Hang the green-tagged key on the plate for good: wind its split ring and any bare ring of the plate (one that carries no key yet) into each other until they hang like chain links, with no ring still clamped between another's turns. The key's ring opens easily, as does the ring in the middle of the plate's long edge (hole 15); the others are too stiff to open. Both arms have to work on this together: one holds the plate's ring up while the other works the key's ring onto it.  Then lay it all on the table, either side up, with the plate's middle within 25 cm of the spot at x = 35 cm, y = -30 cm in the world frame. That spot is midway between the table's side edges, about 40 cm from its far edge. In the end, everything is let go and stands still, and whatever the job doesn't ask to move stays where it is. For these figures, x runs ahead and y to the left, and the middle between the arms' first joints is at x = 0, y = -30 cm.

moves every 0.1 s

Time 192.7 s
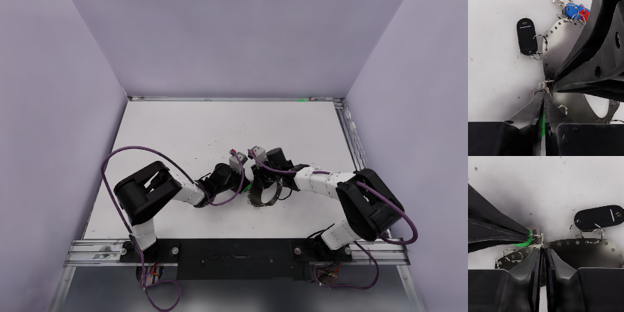C559 R520707342444575536568517571002 L520702347574547548565467432004

R501501495493497491499
R500500496495497492499
R499500496496498494499
R500500496497498495499
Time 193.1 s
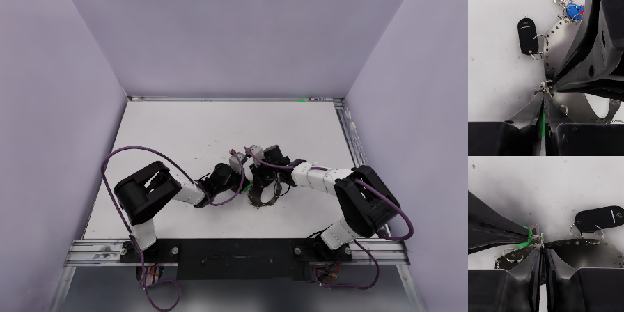C559 R520707342447578532568517571002 L519702347574547548566467432004

R500500496498498496499
R500500496498498496499
R500500496498498496499
R500500496498498496499
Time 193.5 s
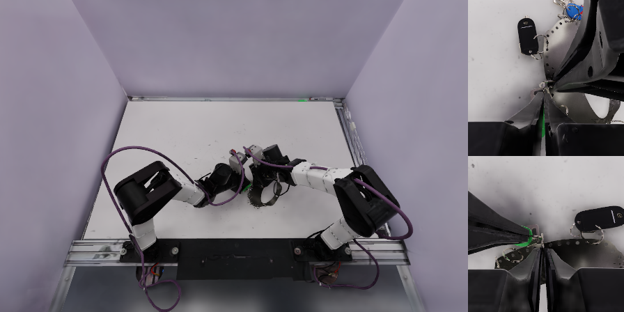C559 R520707342448579532568516572002 L519702347574547548566467432004

R500500496499498497499
R500500496
R500500497
R500500497
